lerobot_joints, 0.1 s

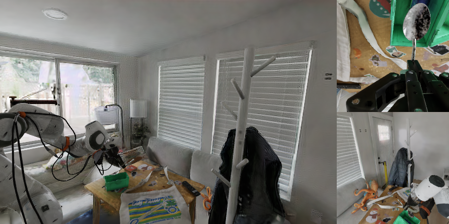R joints 4 -31 22 -154 -16 148 50, 446 158 130, 50 -12 -86, 23 97 -1, 6. Camera -71 -740 629, 70 70 -14, 71 -71 4
{"j1.pos": 3.8, "j2.pos": -31.3, "j3.pos": 22.0, "j4.pos": -153.5, "j5.pos": -15.8, "j6.pos": 148.4, "j7.pos": 50.2, "grip.pos": 6}

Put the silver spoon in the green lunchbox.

{"j1.pos": -0.9, "j2.pos": -37.7, "j3.pos": 32.7, "j4.pos": -160.0, "j5.pos": -20.2, "j6.pos": 153.1, "j7.pos": 64.6, "grip.pos": 0}
